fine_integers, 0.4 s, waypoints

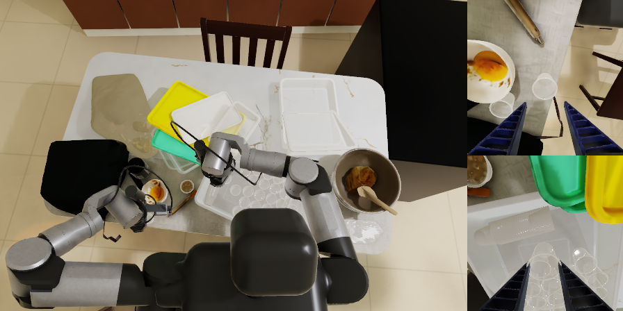R 350 68 93, -1 0 -100, 83 -56 0, 41. L 206 382 88, 1 0 -100, -100 -9 -1, 55. Camera 65 44 1204, 32 -1 -95, -2 -100 0
35000,6836,9325,-27695,-14812,99,4135,20605,38222,8807,-23164,21178,-85,5478

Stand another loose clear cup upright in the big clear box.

35314,7272,5512,-27669,-14826,90,4018,20667,38267,5091,-23140,21203,-95,5612
